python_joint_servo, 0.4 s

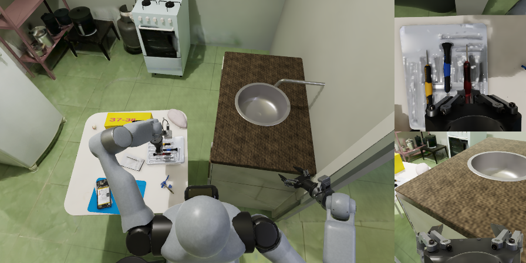R joints -132 50 109 123 51 -34 -56, 294 -435 242, 74 34 -58, 41 -91 -1, 90. L joints 119 70 -47 -87 -70 16 39, 507 224 62, -1 0 -100, -100 -2 1, 12. Camera -110 8 1317, 52 -1 -85, -4 -100 -2
right.servo_j([-2.298, 0.877, 1.897, 2.142, 0.897, -0.601, -0.974])
right.gripper.move(0.090)
left.servo_j([2.069, 1.227, -0.821, -1.520, -1.216, 0.287, 0.681])
left.gripper.move(0.012)

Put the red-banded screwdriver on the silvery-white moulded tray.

left.servo_j([2.104, 1.230, -0.824, -1.505, -1.216, 0.284, 0.661])
left.gripper.move(0.000)
